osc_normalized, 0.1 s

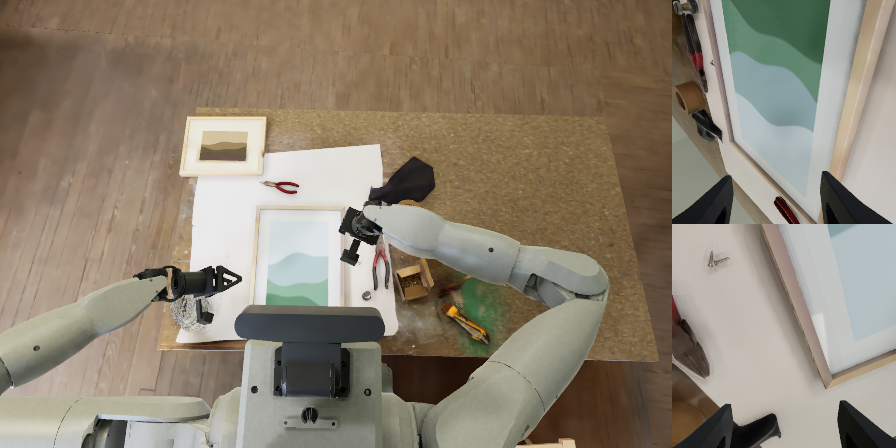R 495 -75 127, 18 13 -97, 32 93 19, 55. L 341 249 128, 22 -73 -65, -2 66 -75, 46. Camera 75 -28 1284, 35 1 -94, 4 -100 0

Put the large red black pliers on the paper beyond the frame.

[-0.054, -0.070, -0.007, -0.049, -0.049, 0.096, -0.25, 0.000, 0.000, 0.000, 0.000, 0.000, 0.000, -0.04]
